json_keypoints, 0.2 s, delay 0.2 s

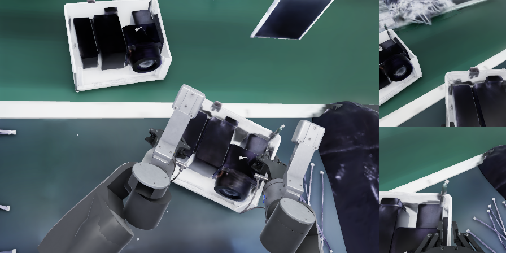R 354 -186 143, 64 -33 -70, -45 -89 0, 14. L 419 29 135, 64 -34 -69, -47 -88 1, 6. Camera 130 199 877, 37 -25 -90, -10 -97 23
{"right": {"points": [276.8, -146.9, 226.0, 361.3, -170.9, 142.5, 345.8, -201.5, 142.7]}, "left": {"points": [342.0, 70.4, 217.1, 412.6, 17.4, 134.8, 425.0, 40.7, 134.6]}}

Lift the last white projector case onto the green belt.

{"right": {"points": [311.2, -173.5, 227.1, 393.5, -201.0, 143.6, 385.1, -219.2, 143.8]}, "left": {"points": [367.7, 45.3, 217.1, 442.1, -2.1, 135.1, 450.7, 16.0, 134.9]}}
